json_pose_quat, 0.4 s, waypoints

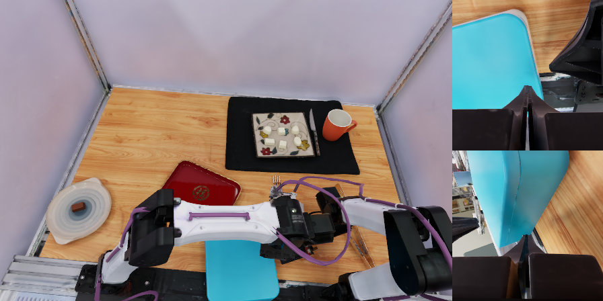R 94 -147 47, -26 82 -50, 32 -42 -85, 0. L 91 -102 104, 26 -2 -97, -7 -100 1, 0. Camera -110 20 847, 56 2 -83, 8 -100 3
{"right": {"position": [0.094, -0.147, 0.047], "rotation": [0.497, -0.842, -0.206, 0.032], "gripper": 0.000}, "left": {"position": [0.091, -0.102, 0.104], "rotation": [0.008, 0.991, -0.033, 0.130], "gripper": 0.000}}

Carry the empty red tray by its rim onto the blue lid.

{"right": {"position": [0.095, -0.151, 0.064], "rotation": [0.496, -0.841, -0.211, 0.041]}, "left": {"position": [0.126, -0.056, 0.120], "rotation": [0.014, 0.993, -0.054, 0.106], "gripper": 0.013}}
